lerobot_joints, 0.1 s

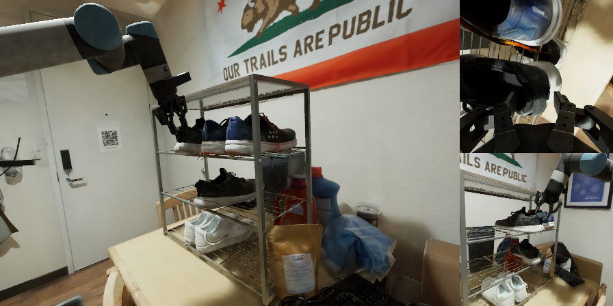R joints -202 -89 72 -92 -75 53, 591 -23 524, 37 12 -92, -87 -28 -39, 49. Camera 222 -645 506, 69 72 -12, 71 -70 -7
{"j1.pos": -201.6, "j2.pos": -88.6, "j3.pos": 72.3, "j4.pos": -92.1, "j5.pos": -75.4, "j6.pos": 52.9, "grip.pos": 57}

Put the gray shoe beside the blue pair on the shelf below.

{"j1.pos": -201.4, "j2.pos": -88.3, "j3.pos": 73.0, "j4.pos": -92.6, "j5.pos": -75.8, "j6.pos": 53.0, "grip.pos": 58}
